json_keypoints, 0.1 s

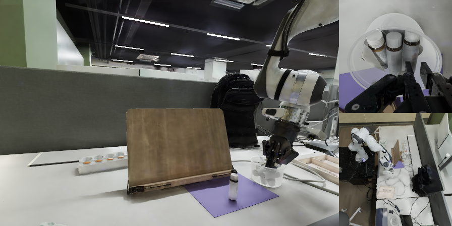R 422 -263 66, 5 28 -96, -98 22 1, 19. Camera 40 293 311, 92 -38 -11, -38 -92 4
{"arm": {"points": [415.7, -297.1, 180.8, 441.1, -267.3, 65.8, 403.1, -258.7, 66.2]}}

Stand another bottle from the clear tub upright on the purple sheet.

{"arm": {"points": [421.5, -302.5, 162.4, 447.5, -272.8, 47.5, 409.4, -264.6, 47.6]}}
